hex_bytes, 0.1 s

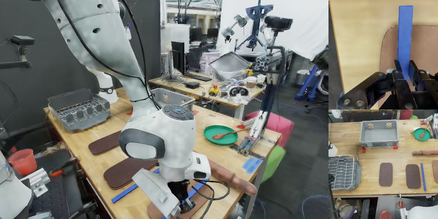R 9 498 323, -4 100 2, -66 -4 75, 18. Camera 546, -2 43 90, 100 5 0

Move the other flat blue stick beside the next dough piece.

8108967F57FD8037F7FF4
